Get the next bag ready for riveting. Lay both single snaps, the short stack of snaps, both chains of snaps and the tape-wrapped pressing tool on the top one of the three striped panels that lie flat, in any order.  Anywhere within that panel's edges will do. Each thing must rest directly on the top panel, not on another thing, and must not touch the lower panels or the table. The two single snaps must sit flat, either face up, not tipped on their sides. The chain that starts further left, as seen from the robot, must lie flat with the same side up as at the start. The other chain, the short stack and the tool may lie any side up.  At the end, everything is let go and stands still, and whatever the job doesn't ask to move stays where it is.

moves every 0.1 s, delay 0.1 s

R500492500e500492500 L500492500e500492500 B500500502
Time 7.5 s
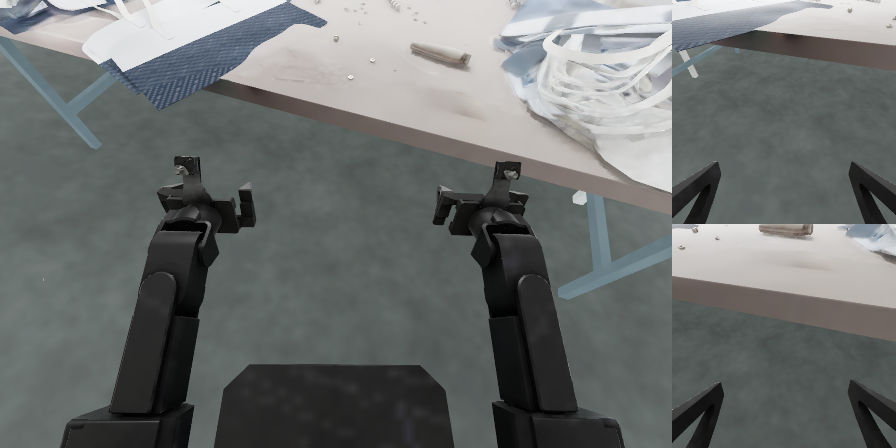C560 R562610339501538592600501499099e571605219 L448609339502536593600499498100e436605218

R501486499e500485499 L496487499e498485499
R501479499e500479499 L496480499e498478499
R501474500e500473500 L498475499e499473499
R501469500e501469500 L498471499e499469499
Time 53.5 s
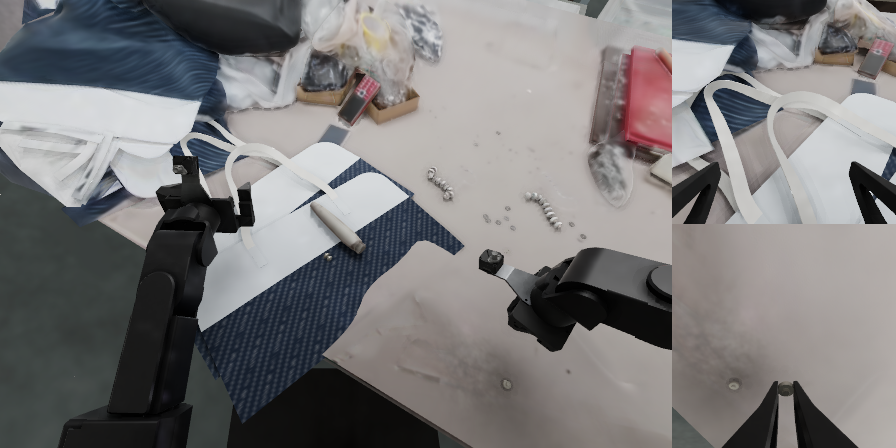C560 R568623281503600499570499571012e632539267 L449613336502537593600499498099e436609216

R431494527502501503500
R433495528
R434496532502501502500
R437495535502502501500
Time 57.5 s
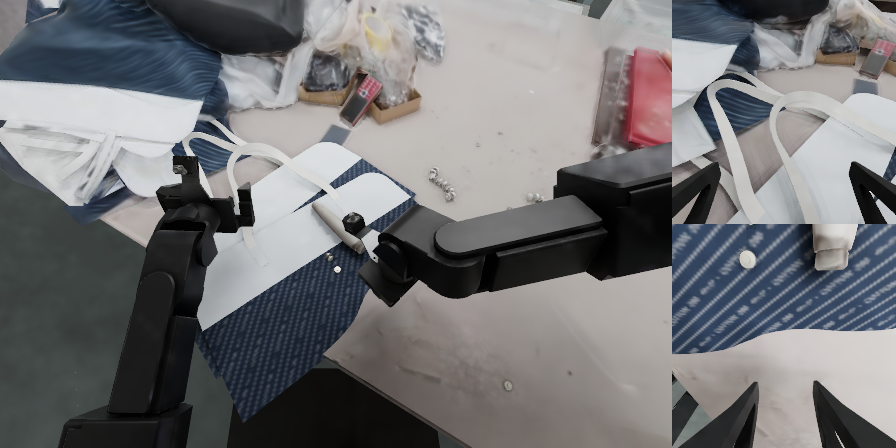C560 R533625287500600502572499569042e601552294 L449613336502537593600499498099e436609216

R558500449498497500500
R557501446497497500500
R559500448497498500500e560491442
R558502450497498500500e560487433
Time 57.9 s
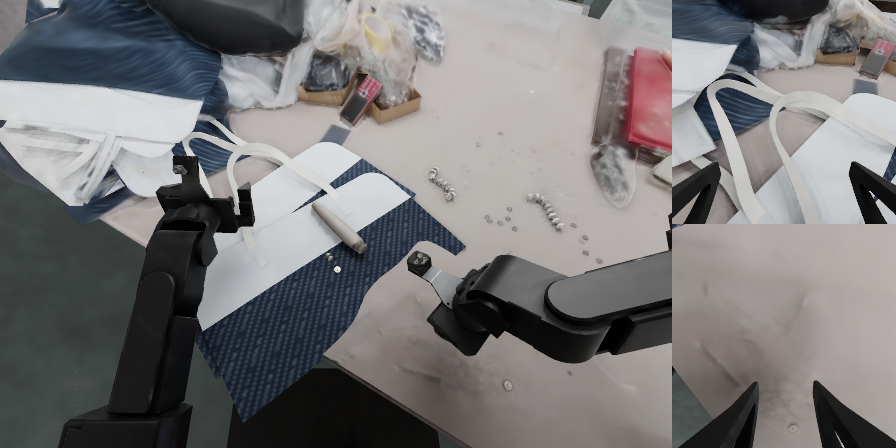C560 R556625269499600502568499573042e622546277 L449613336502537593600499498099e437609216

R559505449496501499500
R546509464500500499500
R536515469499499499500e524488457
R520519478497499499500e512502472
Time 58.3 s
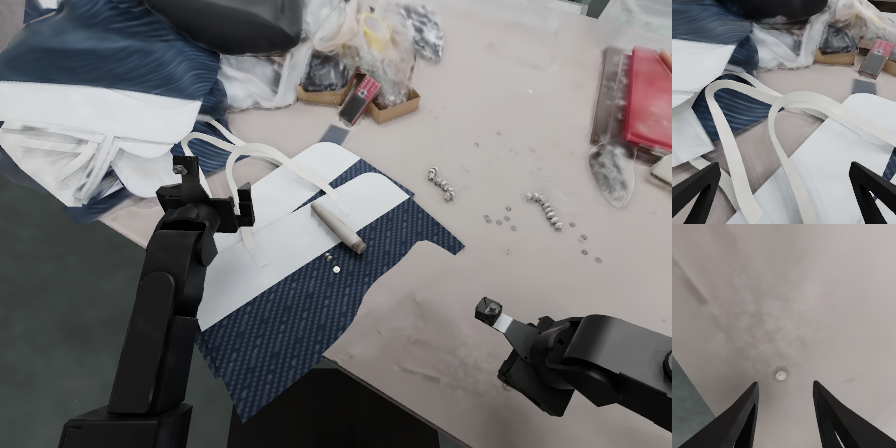C560 R570628255497600500566502575042e635541261 L449613336502537593600499498099e436609216

R514519495
R504511506
R500506501
R496503498
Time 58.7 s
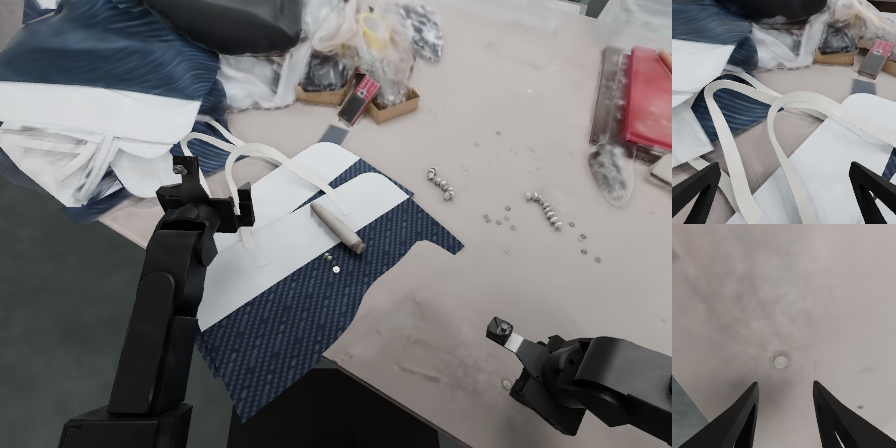C560 R575632255500600500568500573042e637542256 L449613336502537593600499498099e436609216

R495502499
R496502499
R495502499
R498502500
hold
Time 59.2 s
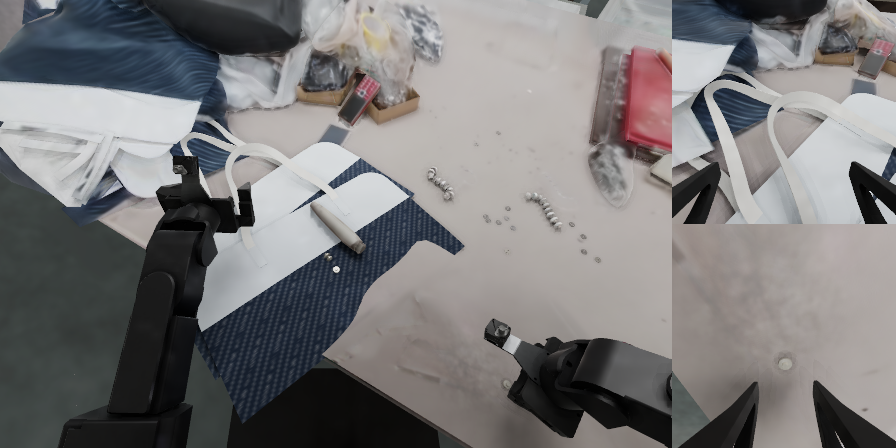C560 R574633254500600499568501573042e637543256 L449613336502537593600499498099e436609216

hold
hold
hold
R498502501
R497505502
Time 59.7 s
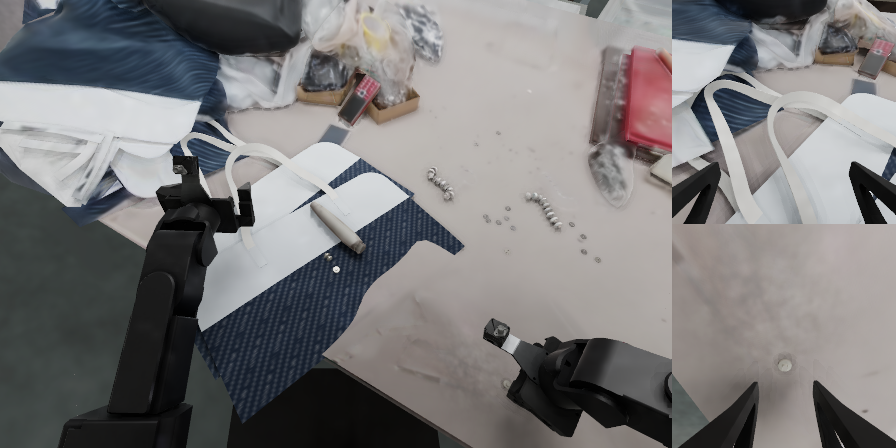C560 R574633255500600500568501574042e637544257 L449613336502537593600499498099e436609216

R497508502
R499509502
R501510501
R501510500e499507496
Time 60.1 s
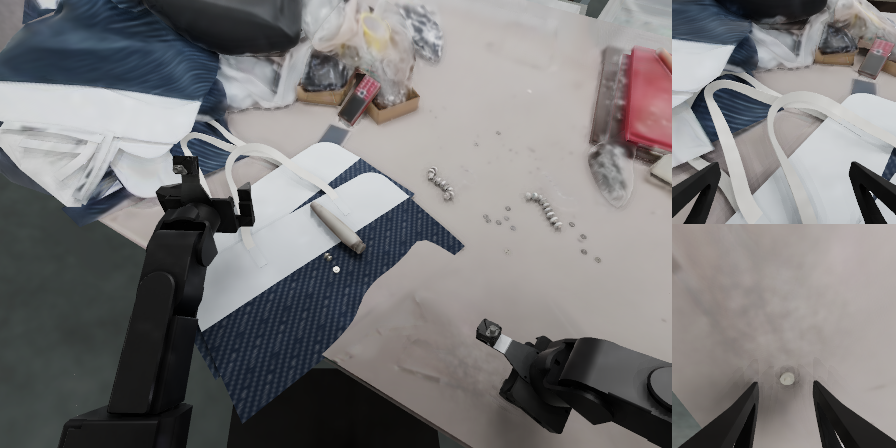C560 R573636255499600500567501574042e636546257 L449613336502537593600499498099e436609216

R501508499e500506495
R501505499
R501502503
R500500502
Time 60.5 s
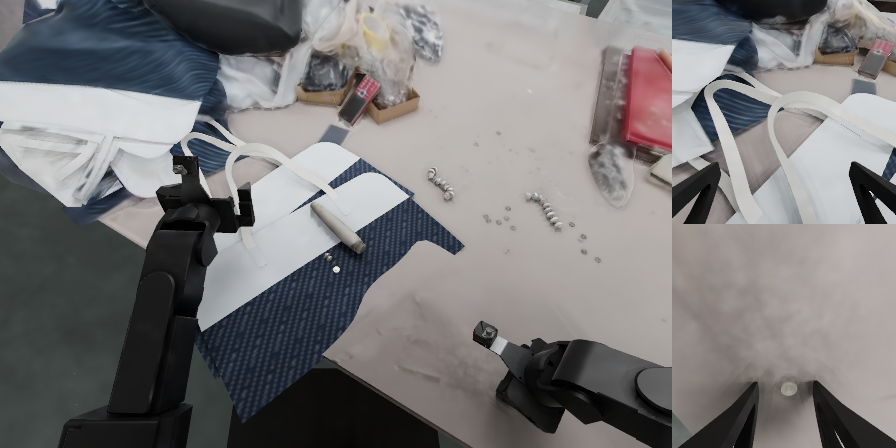C560 R573639255499600499568501573042e635548257 L449613336502537593600499498099e436609216

hold
hold
R500501501501499500484
R500502501501499500484
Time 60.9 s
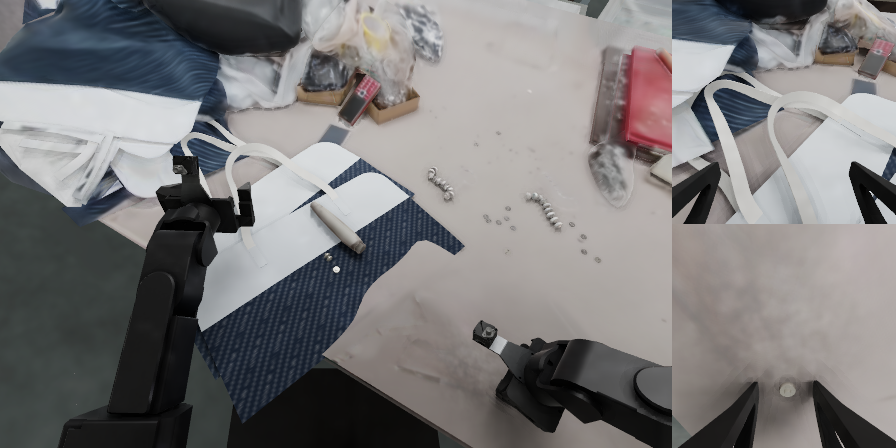C560 R573639255499600500568500574036e635548257 L449613336502537593600499498099e436609216

R501502499500500500474
R501501499500500500483
R501501498499500500492
hold
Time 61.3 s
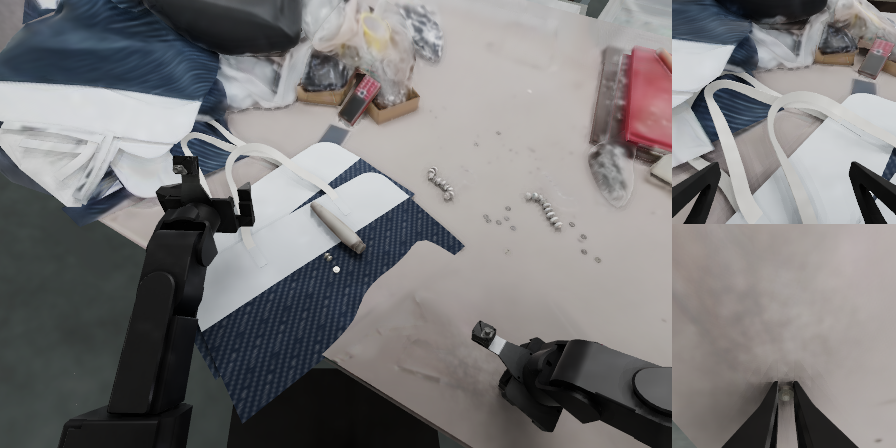C560 R573639255499600500567501574012e635548257 L449613336502537593600499498099e436609216

R502500500
R502500500
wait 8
R502493500500500499495
R501485500500500499506
R493469505
R488456511502501501500
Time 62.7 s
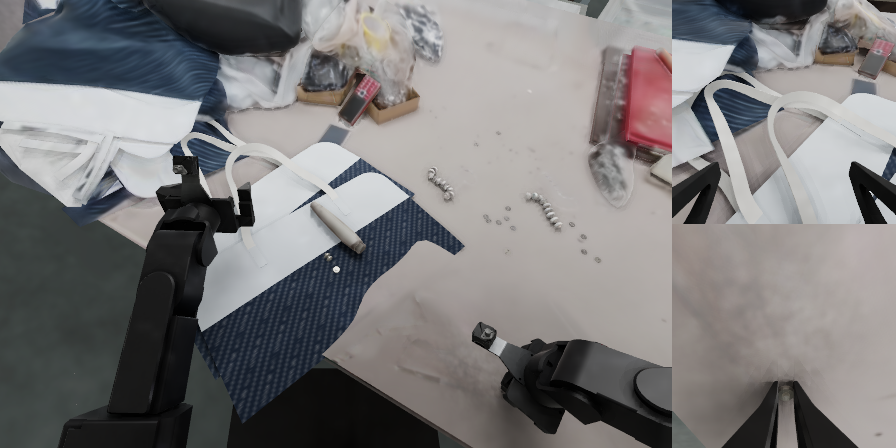C560 R572634255502600497568501574012e635548259 L449613336502537593600499498099e436609216

R469457526503502503500
R453463533503501503500
R435478541503499505500
R429487542503498506500e453537549
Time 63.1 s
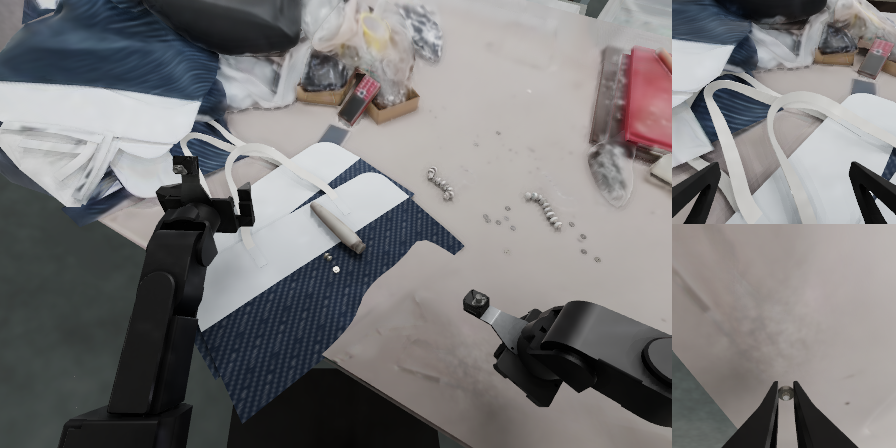C560 R559623265502600499570500571012e628550267 L449613336502537593600499498099e436609216

R436493542502500503500e449530547
R441497545502503502500
R442497546502502501500
R443497546503502501500
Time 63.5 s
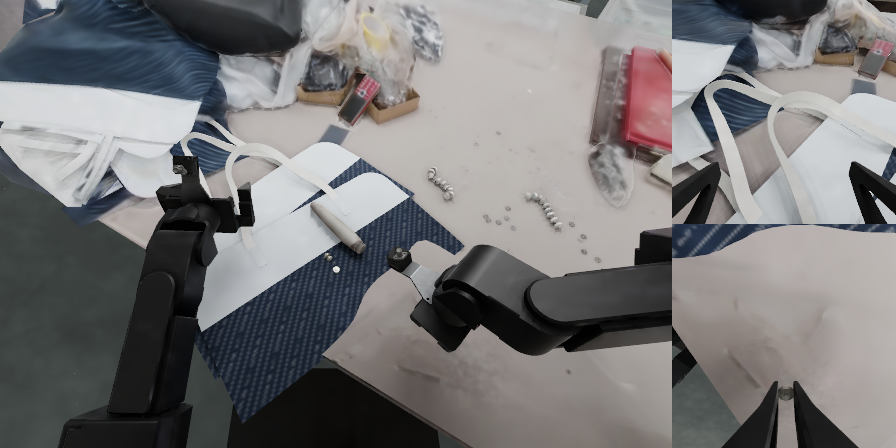C560 R532622282499600499571501571012e604560287 L449613336502537593600499498099e436609216

R443499545502502500500e441495542
R443501544502502500500e440491539
R455512539505501499500
R469528522
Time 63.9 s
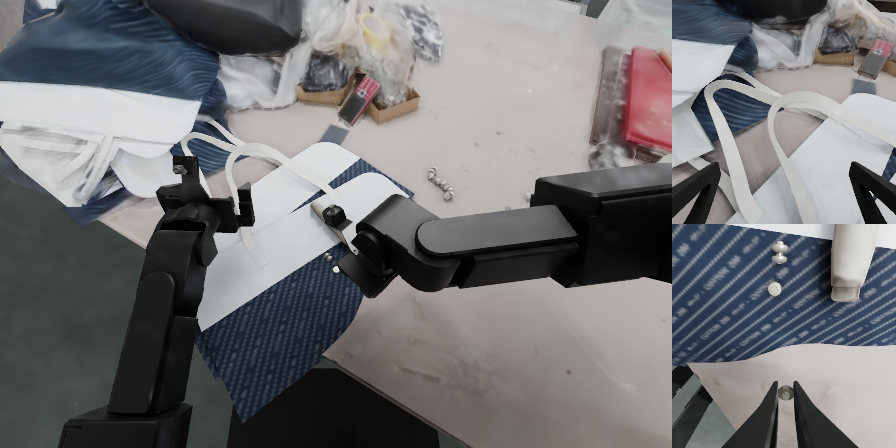C560 R511623297498600502572500570012e587562298 L449613336502537593600499498099e436609216

R488535505498502498500
R499533495498502498500e489508499
R502522492e494501502
R502513495
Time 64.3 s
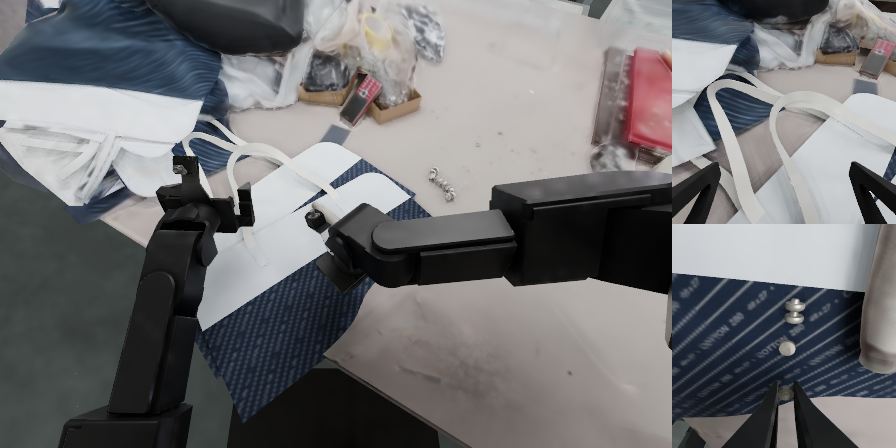C560 R509637297500600500574500568012e580566298 L449613336502537593600499498099e436609216

R499503500
R498500499
R498499498
R498499498
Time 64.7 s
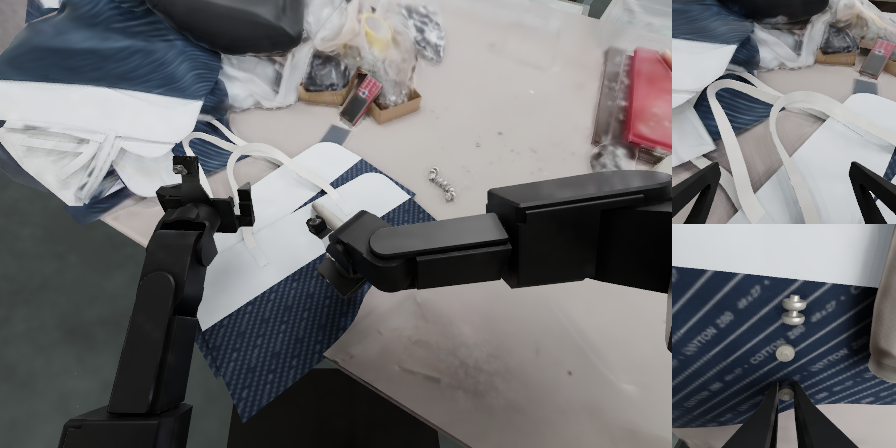C560 R509637297500600501574499568012e580566298 L449613336502537593600499498099e436609216

R498498497
R498498498
R498498498
R499499498
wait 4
R500500500500500501523
R500500500500500501523
R501499500500500500515
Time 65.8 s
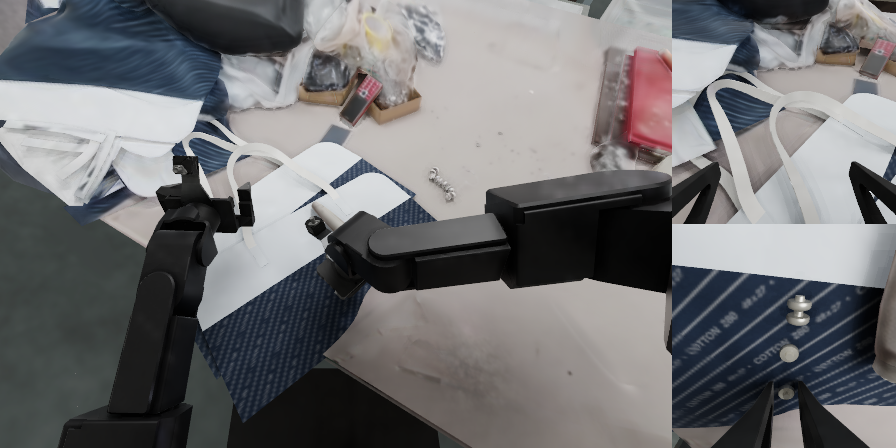C560 R509637297500600501573500568032e579566299 L449613336502537593600499498099e436609216

hold
hold
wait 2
R501493503
R501485505
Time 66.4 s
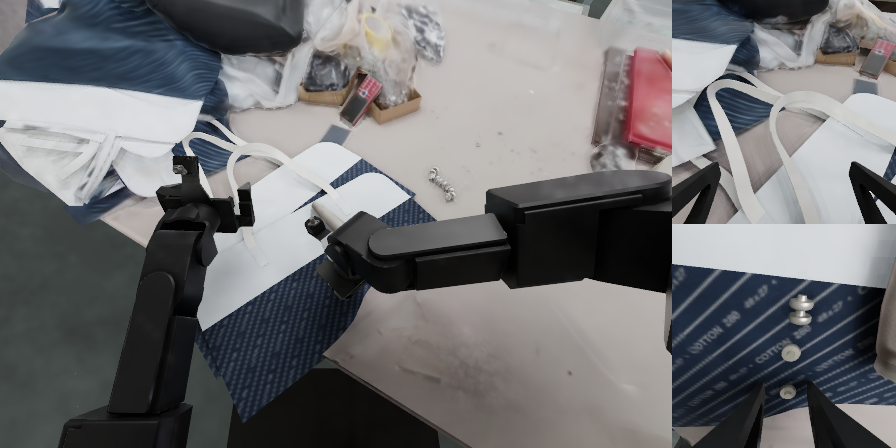C560 R509637297500600500573500568033e580565299 L449613336502537593600499498099e436609216

R508474510501500500517
R517467514501501501517
R541473522501502501510e541464502
R559482527501503500500e555462494
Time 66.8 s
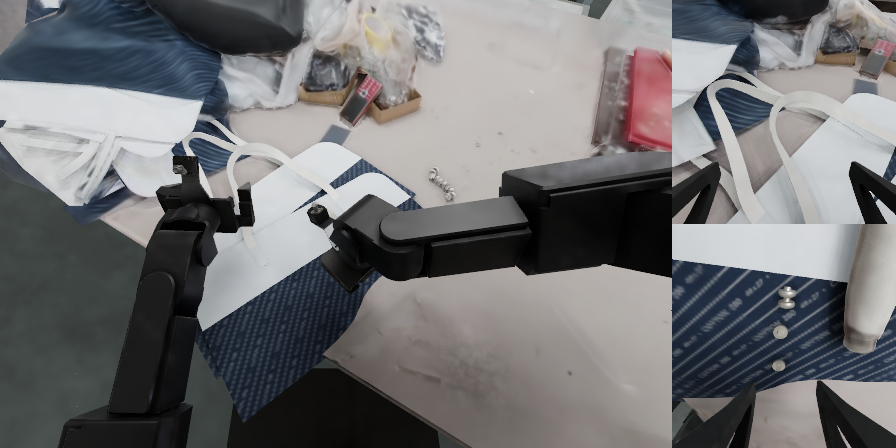C560 R514627299497600498572503569049e587558299 L449613336502537593600499498099e436609216

R571490533503507497500
R569498527501509498500
R566500526500510499500
R567499531501512499500
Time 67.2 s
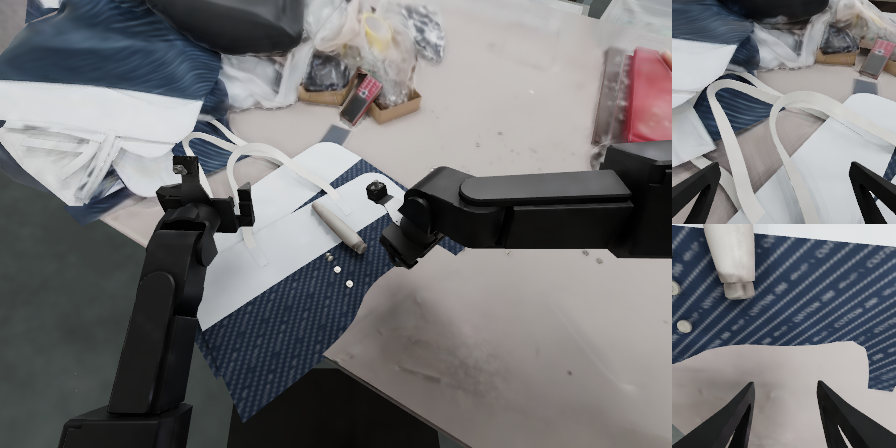C560 R542625309498600498577502563049e609546292 L449613336502537593600499498099e436609216

R571498535502514498500
R572498534502514498500
R572498533502514498500
R573498533501515498500
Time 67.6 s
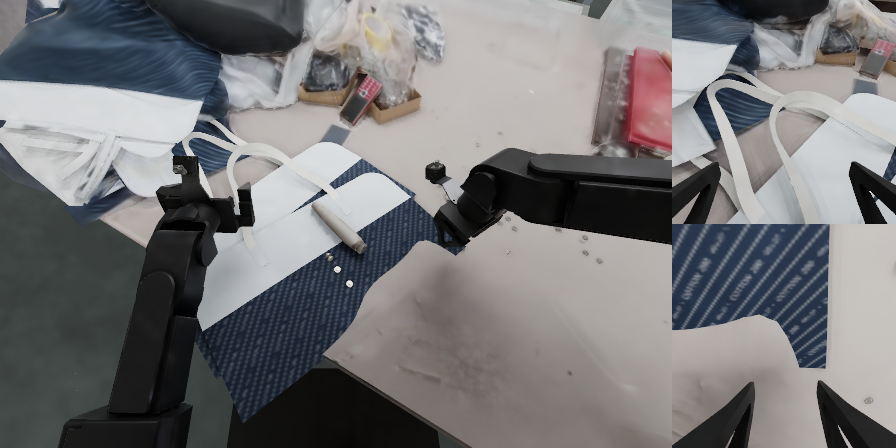C560 R567626320498600498586502552049e622540282 L449613336502537593600499498099e436609216

R574498533501515498500e522491476
R575497534502516498500e518494478
R575501530501516498500
R576505524499515498500
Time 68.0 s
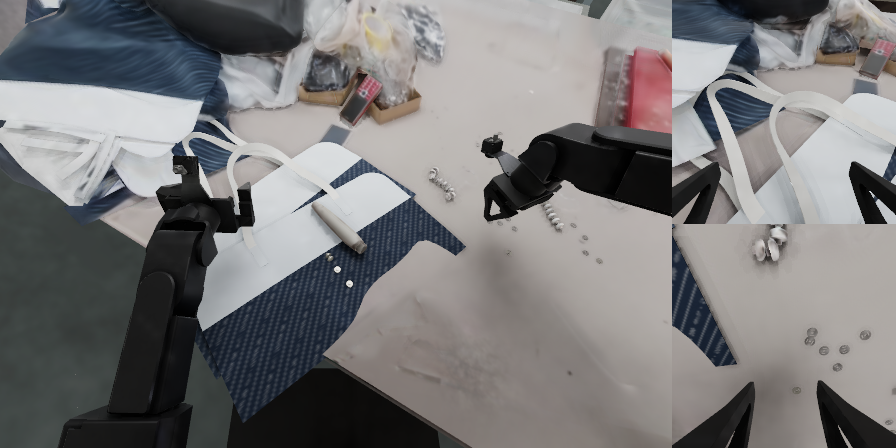C560 R588624331498600500592502540049e628537276 L449613336502537593600499498099e436609216

R575504525500515498500
R575503526501515497500
R565507522501514497500
R552510519501512498500
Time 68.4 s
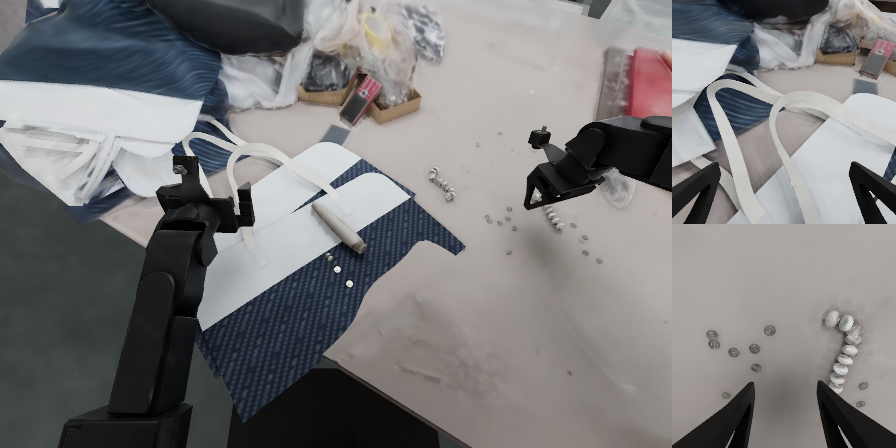C560 R614627338500600499597501525049e628537275 L449613336502537593600499498099e436609216

R526513512501508499500
R506515507500505500500e492515505
R496512501e496512502
R498509500
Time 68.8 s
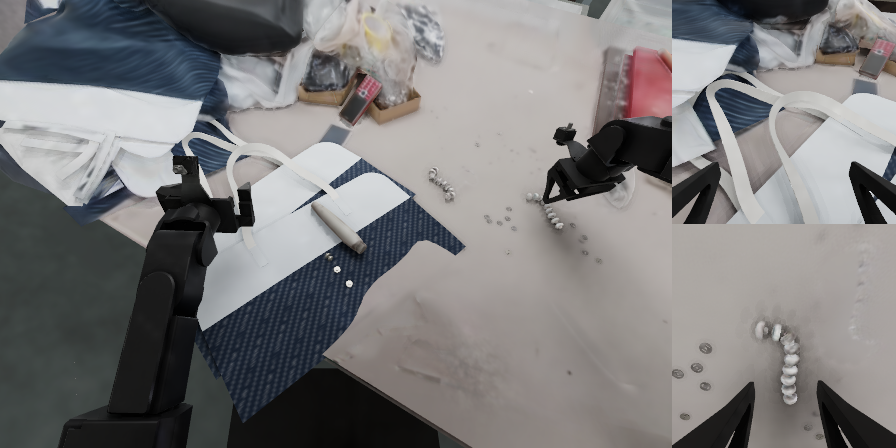C560 R619631342499600500598501518049e627539277 L449613336502537593600499498099e436609216

R502502500
R503501500
R502501500
R502501500
R502501500
R502501500
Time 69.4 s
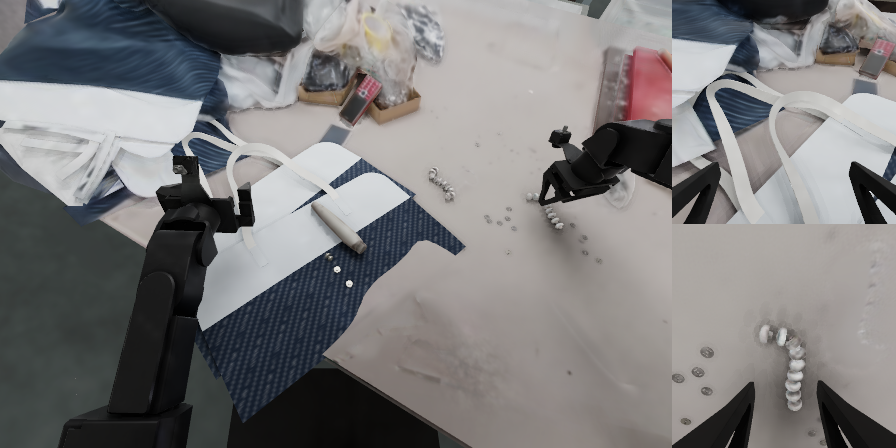C560 R620631342499600500598501517049e626540277 L449613336502537593600499498099e436609216

hold
hold
hold
hold
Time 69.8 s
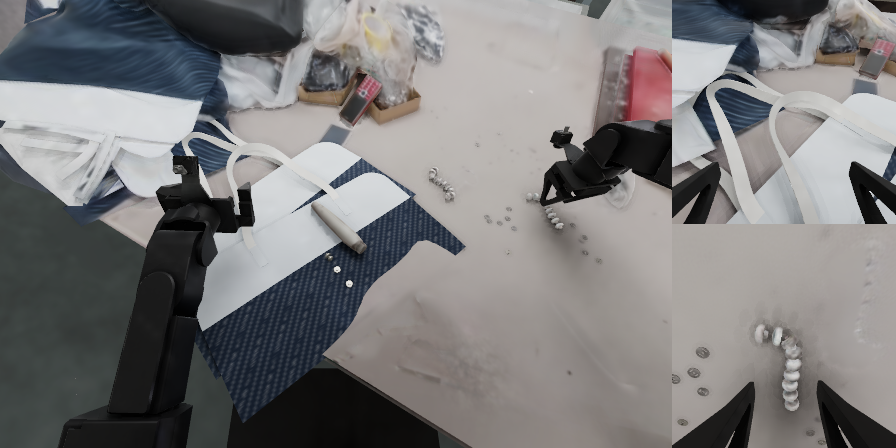C560 R620632342499600500598501517049e626540277 L449613336502537593600499498099e436609216

hold
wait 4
R502502498
R504505497
R505507496
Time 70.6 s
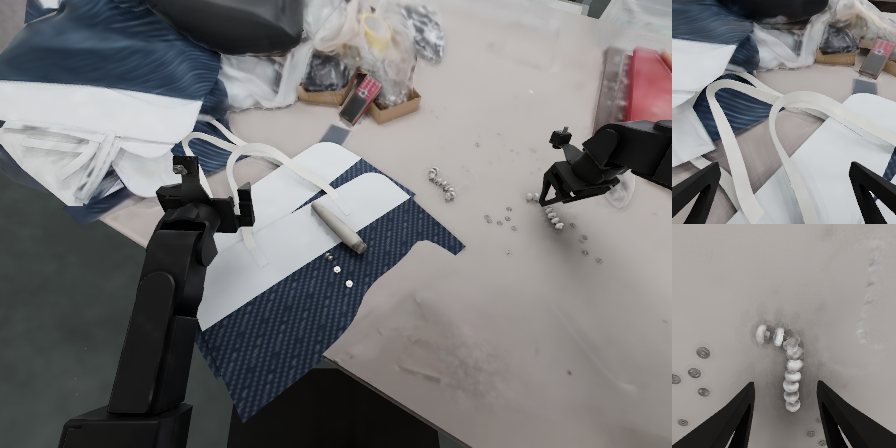C560 R621633341499600500598501518049e626541277 L449613336502537593600499498099e436609216

R505508497
R502511499
R500515499
R500513499
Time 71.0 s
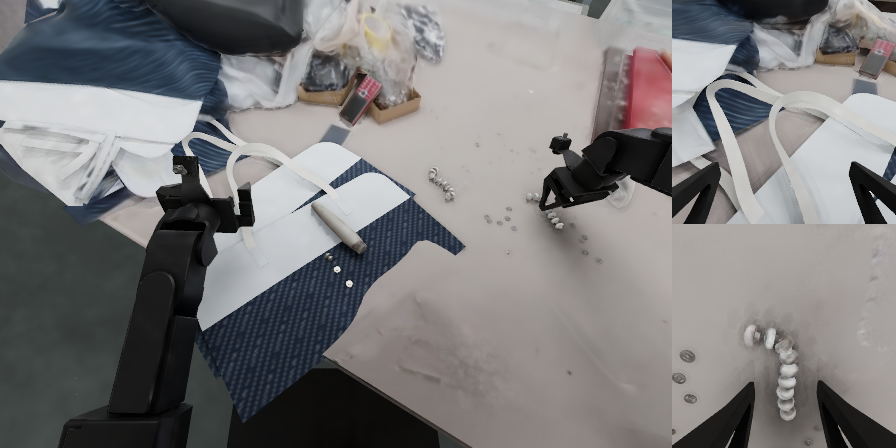C560 R621637341499600500598501518049e625542278 L449613336502537593600499498099e436609216

R501510498
R503504499
R502502498
R501501499
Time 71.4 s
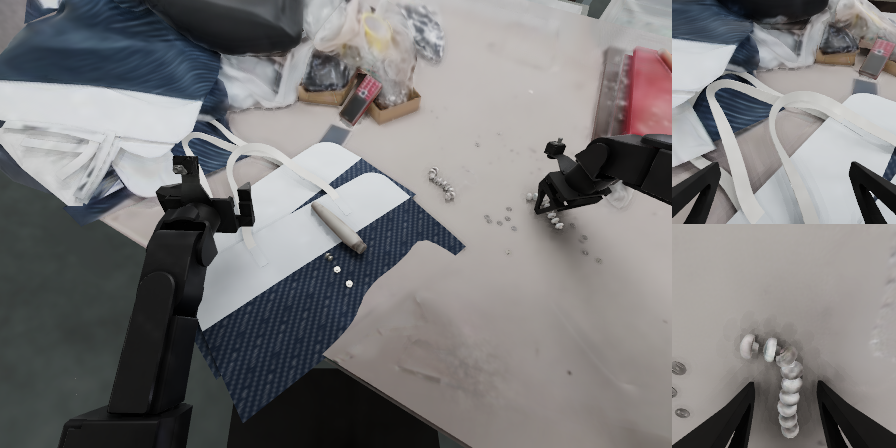C560 R621638341499600500599501517049e624544278 L449613336502537593600499498099e436609216

hold
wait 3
R500500499500500499460
R500500499500500499460
R499500499500500500466
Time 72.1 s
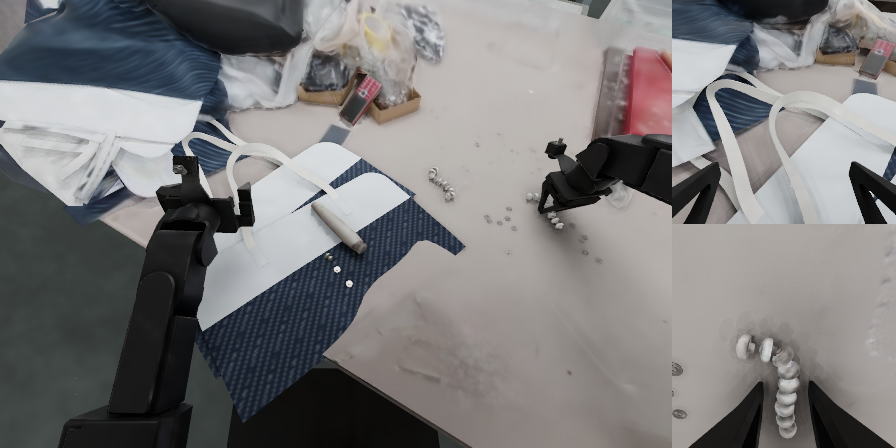C560 R622638341500600500599500517017e624544278 L449613336502537593600499498099e436609216

R500500499500500500484
R500500499500500500486
R500500499500500500486
R500500499500500500486
R500492499
R500484499
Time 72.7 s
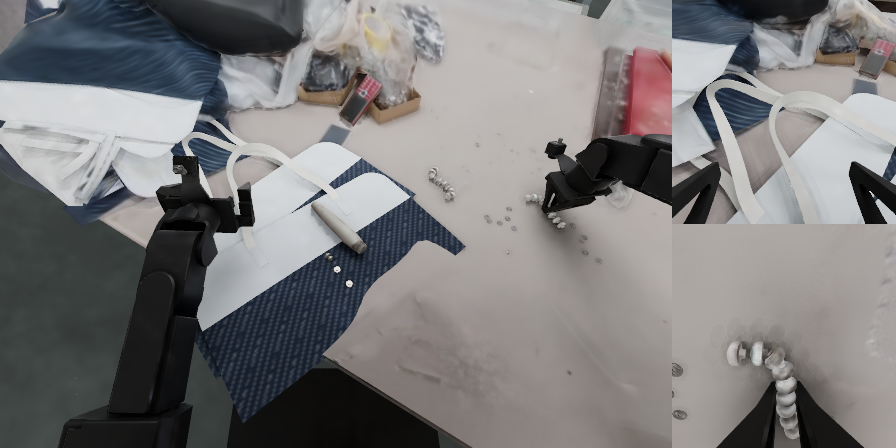C560 R621638341500600500599500517015e625543278 L449613336502537593600499498099e436609216

R494469500500497500490
R492455503502496499490
R469455506504493500490
R447464504503490501490
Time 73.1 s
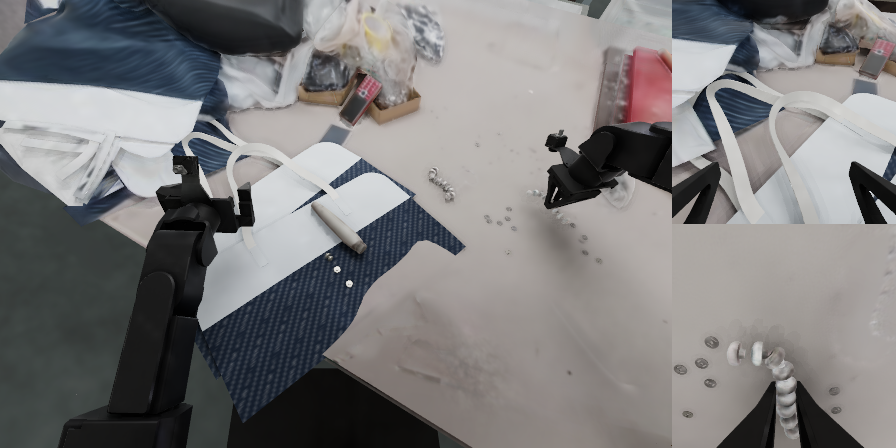C560 R613626339501600499598499522015e627539276 L449613336502537593600499498099e436609216

R428480500502486502490
R424488502502485501490e489510512
R420494501501485502490e482515519
R417497501501486504490
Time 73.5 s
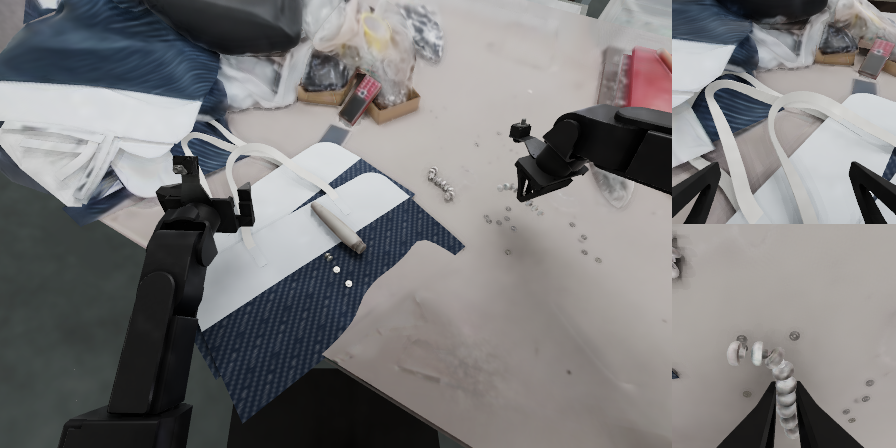C560 R589623339502600499593499537015e624540279 L449613336502537593600499498099e436609216

R423497499501485502490
R426496499501486501490
R426496498501486501490
R425495500501486501490
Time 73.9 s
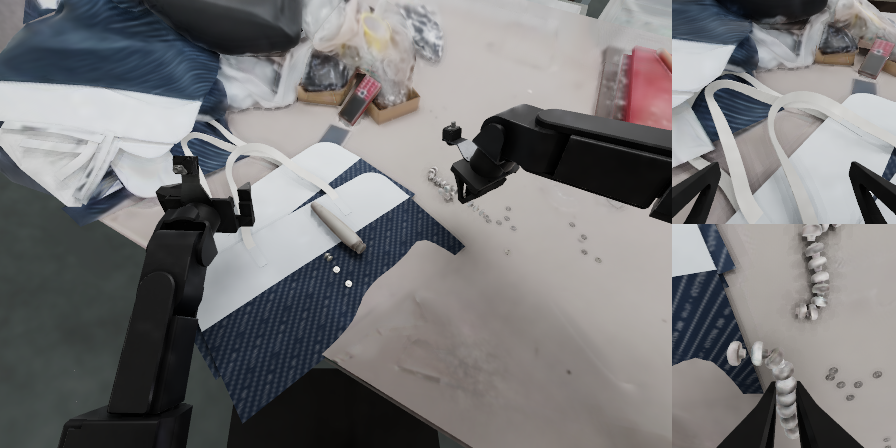C560 R560624336501600499585500553015e613545289 L449613336502537593600499498099e436609216

R427494502502488501490
R428495503502489501490
R441506500501491501490
R454517500502494500490
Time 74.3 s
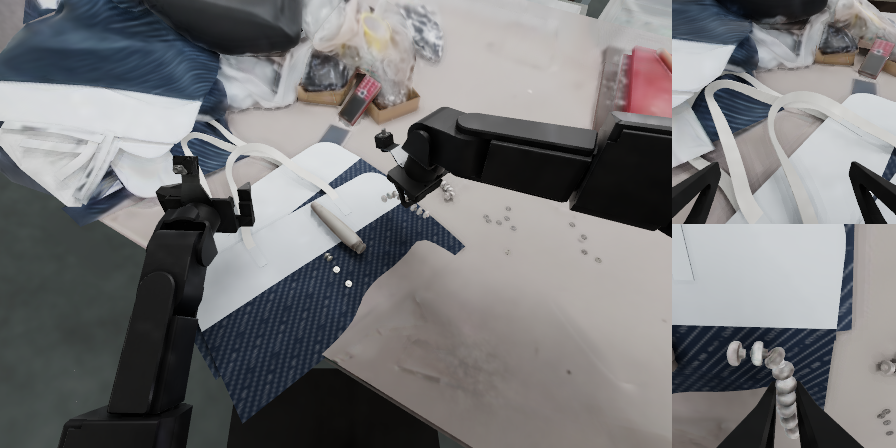C560 R529625334499600500574501568015e597551298 L449613336502537593600499498099e436609216

R482525500e477508508
R499531495e488509502
R507523497
R505515500
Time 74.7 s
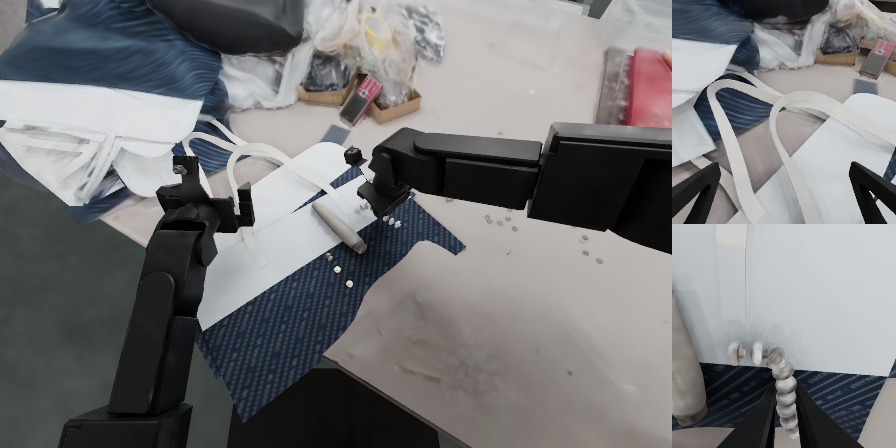C560 R527635333500600500574499568015e590554301 L449613336502537593600499498099e436609216

R501506502
R499501502
R498500502
R498500502
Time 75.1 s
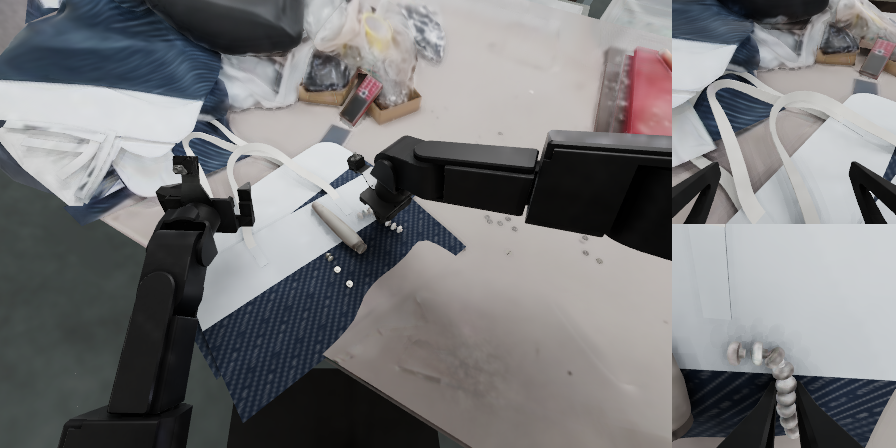C560 R527636333501600500574499567015e590555300 L449613336502537593600499498099e436609216

R498500502
R498500502
R499500502
hold
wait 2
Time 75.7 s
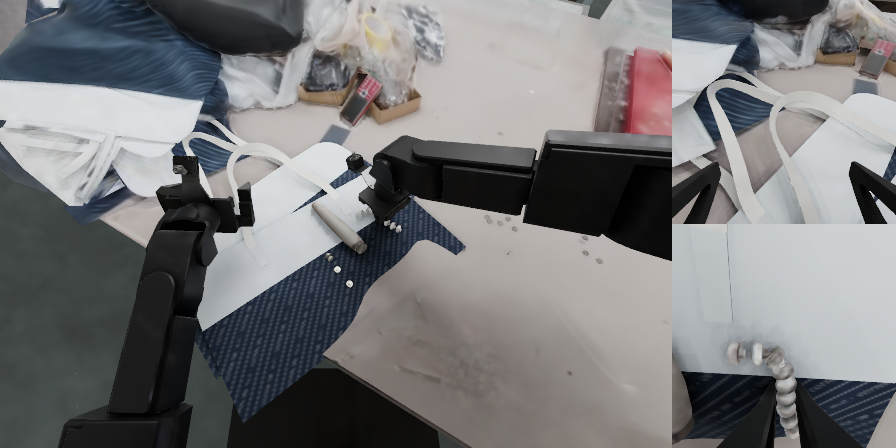C560 R527636333501600500574499567015e589555300 L449613336502537593600499498099e436609216

R500499501500500500524
R500499501500500500524
R500499501500500500520
hold
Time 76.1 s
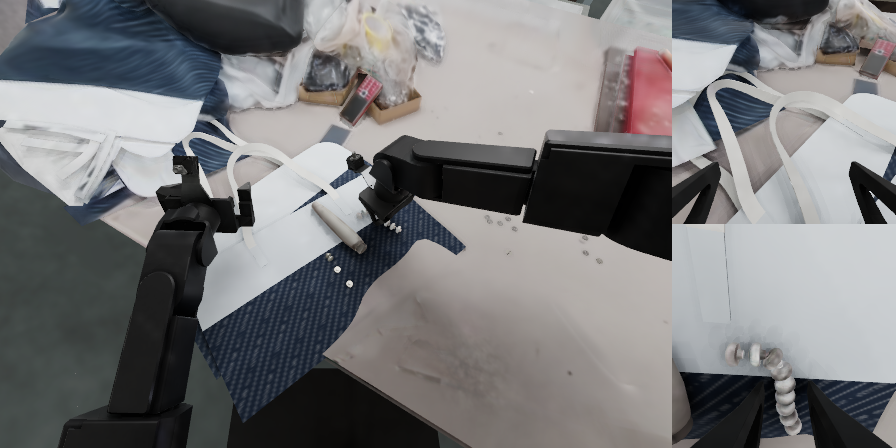C560 R527636333501600500574499567037e589555300 L449613336502537593600499498099e436609216

hold
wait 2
R499491503
R499483505
R511473514501500501513
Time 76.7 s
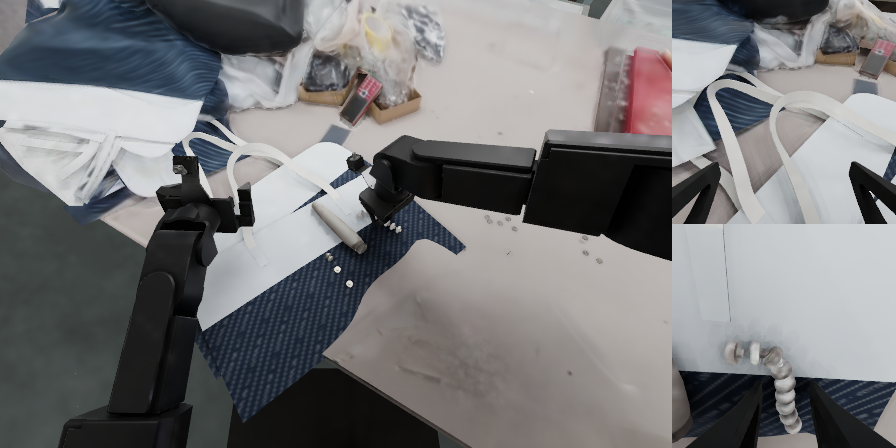C560 R528636333502600499574499568037e591553301 L449613336502537593600499498099e436609216

R523466521501500501513
R548473533502503500508
R567484541502505500500
R577495543501507499500
